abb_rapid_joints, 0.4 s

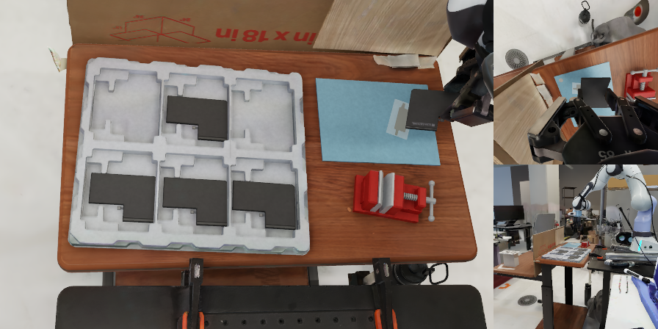R joints -30 28 4 -113 5 141 -102, 557 -261 102, 4 8 -100, -95 33 -1, 43. Camera 148 200 851, 38 -19 -91, -9 -98 16
MoveAbsJ [-30.0,28.0,3.6,-113.0,5.2,140.8,-101.7], vmax, fine, tool0;
g_MoveTo 43.4;

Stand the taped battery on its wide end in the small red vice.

MoveAbsJ [-9.3,15.8,-8.7,-129.1,-28.2,143.7,-66.9], vmax, fine, tool0;
g_MoveTo 3.5;
